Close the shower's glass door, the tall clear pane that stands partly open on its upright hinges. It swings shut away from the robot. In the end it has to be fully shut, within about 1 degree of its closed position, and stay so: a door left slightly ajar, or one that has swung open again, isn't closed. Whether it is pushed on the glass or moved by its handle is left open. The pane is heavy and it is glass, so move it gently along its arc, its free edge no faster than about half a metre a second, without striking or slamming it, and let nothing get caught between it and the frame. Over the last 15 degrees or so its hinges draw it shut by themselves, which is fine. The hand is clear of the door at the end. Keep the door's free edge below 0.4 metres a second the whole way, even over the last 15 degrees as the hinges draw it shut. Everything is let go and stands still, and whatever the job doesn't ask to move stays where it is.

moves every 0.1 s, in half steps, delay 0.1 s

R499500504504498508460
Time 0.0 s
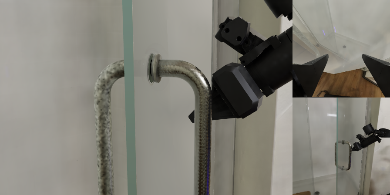C513 R518535378428561534544502590086

R498498509510496517460
R495496516514494525460
R494496521514492528460
R492498524514492528472
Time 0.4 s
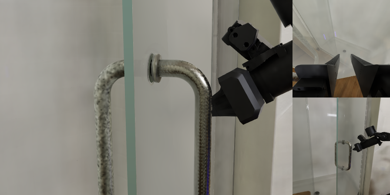C513 R518535381421550535541501591021

R491498523514492528484
R486498519513494527500
R482496517512494524500
R480498510506496512500
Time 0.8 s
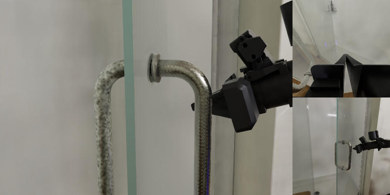C513 R515535386412531535537500593000

R478498506
R476500505
R476498505500502503500
R475498507
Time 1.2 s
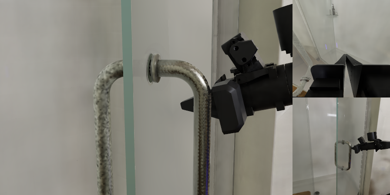C513 R511535387410527534536499593000

R474498508502504501500
R472498507
R471500509500504500500
R464498511500504500500
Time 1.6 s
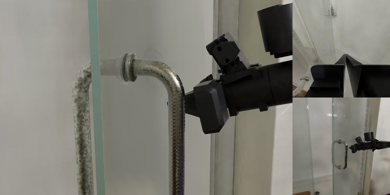C513 R506535388411527537538499593000

R458500513500506500500
R451498516500508500500
R446500519500508500500
R443500523500508500500
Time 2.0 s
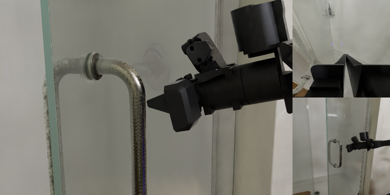C513 R498535391413527541542499591000

R442500524499508502500
R444502525499508502500
R445502527500508500500
R448500526500508500500
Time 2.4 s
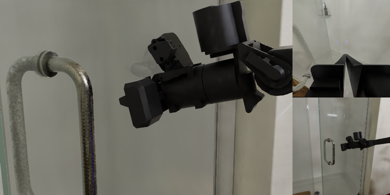C513 R486536397415527546547499588000

R452500524500508500500
R457502525500506500500
R458500523500506500500
R462496524502508501500
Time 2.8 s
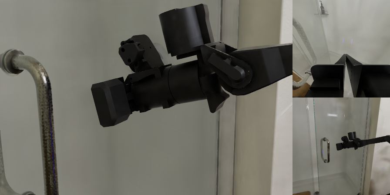C513 R477537401418527549551499586000

R467498525500508500500
R468498523500506500500
R469498525499506502500
R469500525500506500500
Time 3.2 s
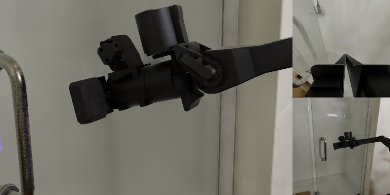C513 R470537406420528553555499584000

R471500523500506500500
R472498521502506501500
R476496519
R484498515500504500500
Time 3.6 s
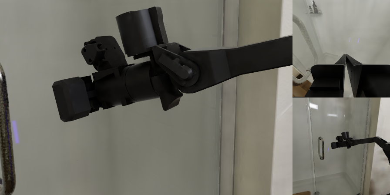C513 R464538411422527556558499581000

R488498509
R495496504
hold
hold
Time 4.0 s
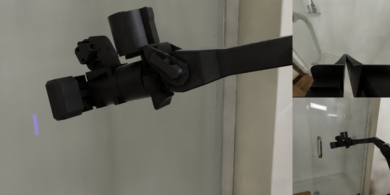C513 R462538412423528558560499580000

hold
hold
hold
hold
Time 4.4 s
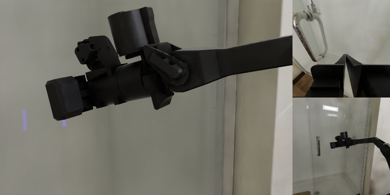C513 R462538412423528558560499580000

hold
hold
hold
hold
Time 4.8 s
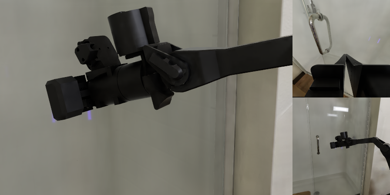C513 R462538412423528558560499580000

R516498492500500500540
R532494481500500500540
R558490469500500500540
R575484459500500500540
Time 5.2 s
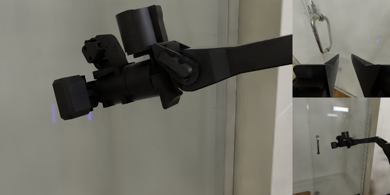C513 R467537410423528558560499580039

R583484455500500500537
R581484455500500500525
R562490467
R543492475
